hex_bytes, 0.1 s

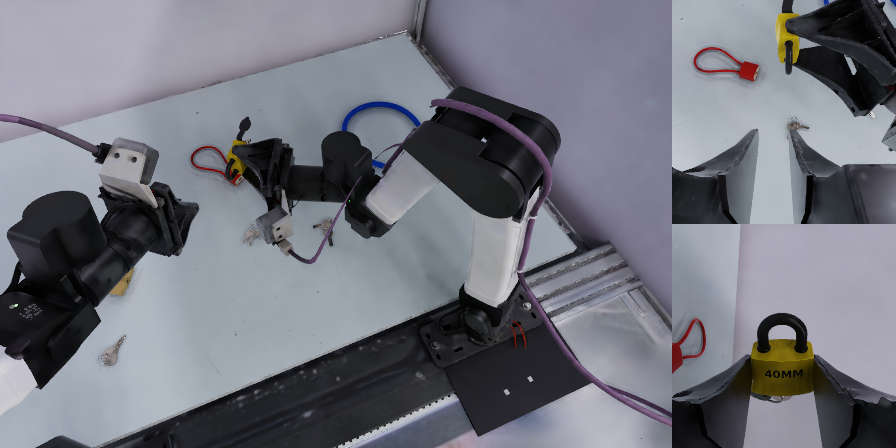R -163 543 445, -100 2 8, -2 -100 3, 43. L -225 495 332, 29 29 91, 96 -1 -29, 21. Camera 700, -1 86 51, 100 1 0

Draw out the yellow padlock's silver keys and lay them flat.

7FF8027FA7F580C9C5FFF800800800800800800BE9
